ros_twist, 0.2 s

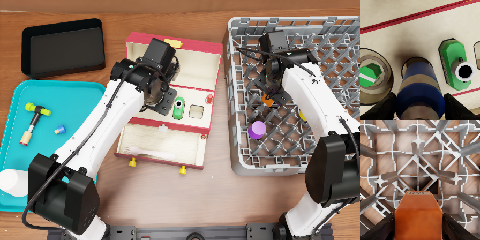R 392 -249 118, 21 -25 -95, -73 -69 2, 37. L 350 79 159, 21 -13 -97, -43 -90 3, 40. Camera 32 36 907, 33 -1 -94, -2 -100 1

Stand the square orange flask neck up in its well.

right_twist: {linear: {x: 0.000, y: 0.000, z: 0.000}, angular: {x: 0.00, y: 0.00, z: 0.00}}
right_gripper: {position: 0.031}
left_twist: {linear: {x: 0.019, y: -0.010, z: -0.022}, angular: {x: 0.09, y: 0.16, z: 0.00}}
left_gripper: {position: 0.036}
